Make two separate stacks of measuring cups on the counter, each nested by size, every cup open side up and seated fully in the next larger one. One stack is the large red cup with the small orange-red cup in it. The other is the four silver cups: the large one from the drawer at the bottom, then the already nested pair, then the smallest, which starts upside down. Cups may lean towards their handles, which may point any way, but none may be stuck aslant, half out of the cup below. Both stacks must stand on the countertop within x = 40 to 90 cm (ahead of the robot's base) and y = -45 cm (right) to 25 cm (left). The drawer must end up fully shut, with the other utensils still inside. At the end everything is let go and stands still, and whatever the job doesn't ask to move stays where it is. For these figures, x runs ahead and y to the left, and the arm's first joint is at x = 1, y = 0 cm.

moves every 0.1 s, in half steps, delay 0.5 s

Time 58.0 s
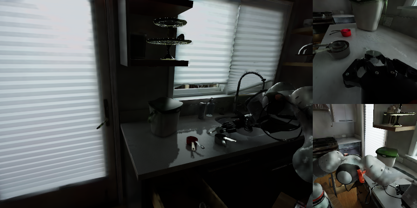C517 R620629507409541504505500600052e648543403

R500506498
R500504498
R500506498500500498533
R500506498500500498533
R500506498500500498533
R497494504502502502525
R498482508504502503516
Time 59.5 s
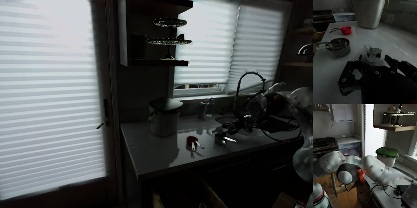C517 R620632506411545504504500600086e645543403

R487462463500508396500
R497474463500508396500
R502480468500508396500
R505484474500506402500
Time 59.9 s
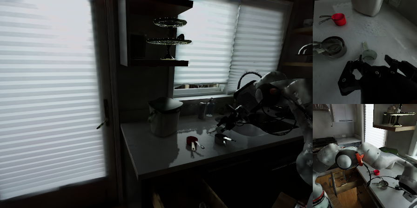C517 R619628510435576505504497600086e633531400

R505484483502506407500
R509492494502504427500
R513500496501504443500
R518504499499504465500
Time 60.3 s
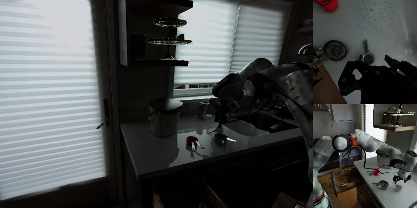C517 R616620508487599506504495600086e612519390

R520504502497504481500
R518502501496502491500
R512500500495502495500
R507500497495502495500
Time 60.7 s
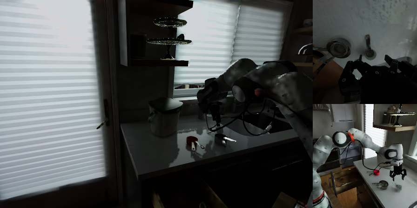C517 R614617505530595507502492600086e596520384

R503502496494500497500
R502504498
R502504500
R502504502
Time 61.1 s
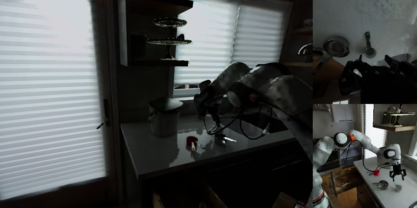C517 R616617506540591508503490599086e592523384

hold
hold
R496502499
R496500497
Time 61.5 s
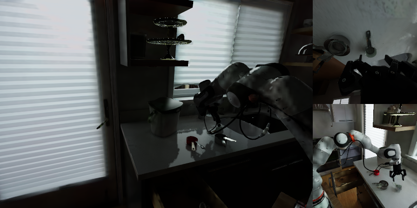C517 R616617505541591506503492600086e592523385

R496500497
hold
hold
hold
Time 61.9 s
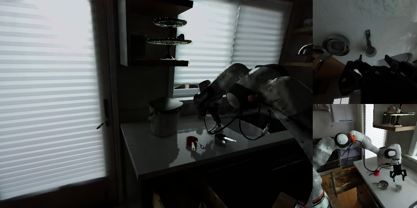C517 R617617506542591506503492600086e592524385

hold
R500498498500500500460
R500498498500500500460
R498498498500500500460
R498498498500500500460
R498498498500500500460
R498498498500500500460
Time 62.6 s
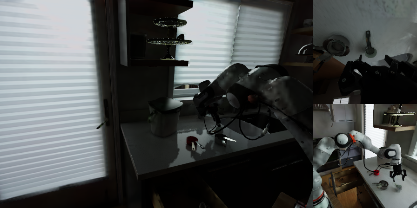C517 R616617505542591506503493600084e592524385

R502506498500500500460
R506512499500500502468
R513528498500500502479
R520540500500500502489
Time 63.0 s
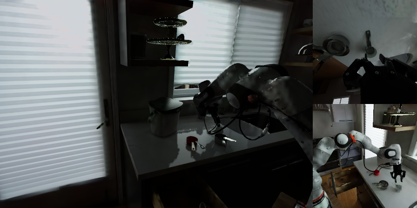C517 R616617505542591506503493600047e592524385

R526552501
R527558505
R527560509
R524558511
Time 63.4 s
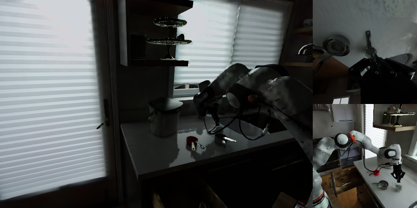C517 R616618505542591505503493600006e593524386

R520548510
R514538511
R510528510
R506520509
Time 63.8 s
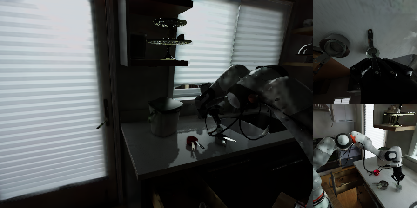C517 R619622504541591504504494600000e594525387

R504518509
R504516509
R504516509
R504516509
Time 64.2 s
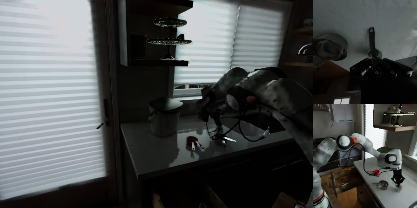C517 R622627504542591504504494600000e594527388

R505516507
R503512505
R504506503
hold
R502496502
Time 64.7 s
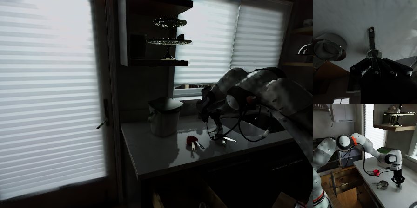C517 R622628505541591504503494600000e594527388

R502496500
R500496500
hold
R496498499
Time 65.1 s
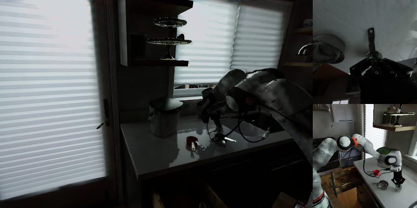C517 R622630505541591505503493600000e594528389

R496498499
hold
hold
hold
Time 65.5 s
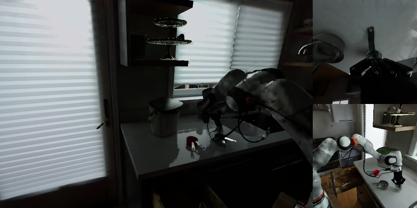C517 R623630506541591505503493600000e594528389

hold
hold
R502502498500502500538
R500502498500502500538
R500502498500502500535
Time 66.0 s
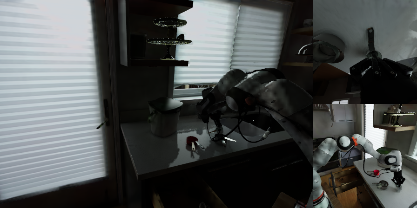C517 R622630506541591506502493600000e593528389

R500500500500502500525
R500488500500502500516
R500478500500502500515
R497454493500500500515
R492430488498500502515
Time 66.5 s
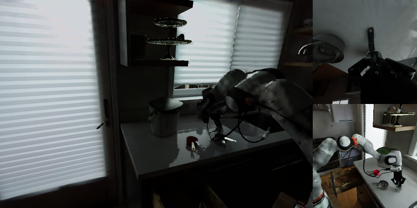C517 R623630506541591506502493600017e593528389

R480418455492496509515
R469412427488492518515
R460418389483488525515
R454430357478486532515
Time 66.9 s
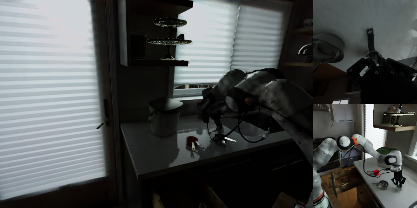C517 R623629506541591506503492600022e593528388

R449444340477484534515
R447452333477484536515
R452464356482486531515
R461472383485488526515
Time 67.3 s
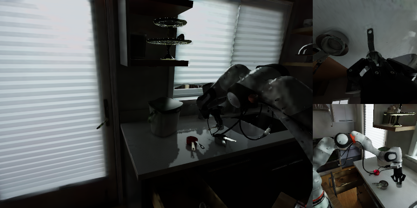C517 R621620503539592505502494600022e594522385

R474480422490490519515
R485486450494492511515
R490488469497494507515
R492490480497494504515
